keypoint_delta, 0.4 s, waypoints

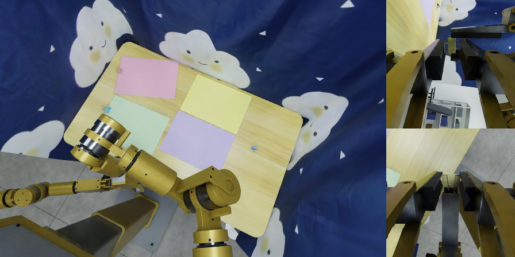R -180 784 -14, 12 98 -15, 9 -16 -98, 23. L -209 797 -19, 100 0 8, -2 -99 15, 18. Camera 893, 1 97 24, 100 -1 0

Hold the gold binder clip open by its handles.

R500500501497503519502497481 L500499500500514498500488502
